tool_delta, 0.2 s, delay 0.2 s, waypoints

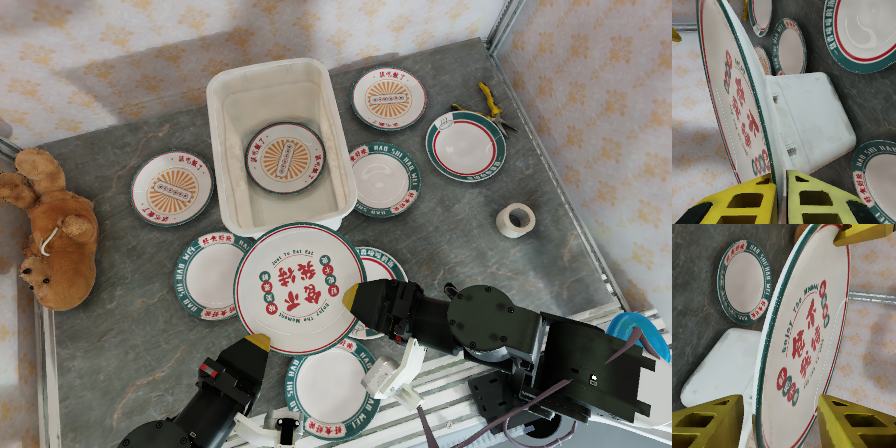R 31 487 45, -83 49 27, -47 -87 16, 38. L -94 494 -7, 43 50 75, -26 87 -43, 4. Camera 753, 0 95 30, 100 0 0

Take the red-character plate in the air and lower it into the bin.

R501490505503499500462 L499503501499500500496
